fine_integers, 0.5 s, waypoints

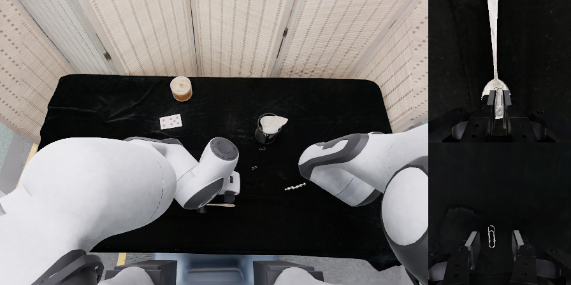R 343 -389 31, 0 0 -100, -99 -15 0, 34. L 270 48 45, -20 24 -95, -98 4 21, 7. Camera 128 -13 849, 41 1 -91, 0 -100 -1
34312,-38879,3142,-23811,20440,-27,3377,26977,4842,4472,-21039,22550,4858,697

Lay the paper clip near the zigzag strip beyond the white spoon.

34317,-38846,3098,-23825,20426,-46,3418,26465,5894,3765,-21070,22121,4518,34
